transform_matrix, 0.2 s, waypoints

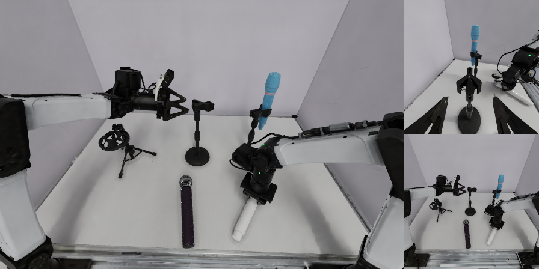R 222 -182 21, 1 -4 -100, 54 84 -3, 34. L 427 74 279, 19 -97 -18, -98 -19 2, 76. Camera -90 6 592, 76 0 -65, 2 -100 1
right matrix: -0.841 0.541 0.006 0.222 0.540 0.840 -0.044 -0.182 -0.029 -0.034 -0.999 0.021; gripper: 0.034
left matrix: 0.057 -0.981 0.187 0.427 -0.172 -0.194 -0.966 0.074 0.983 0.023 -0.180 0.279; gripper: 0.076

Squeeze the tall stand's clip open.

right matrix: -0.866 0.498 0.041 0.228 0.499 0.867 0.014 -0.179 -0.029 0.033 -0.999 0.078; gripper: 0.000
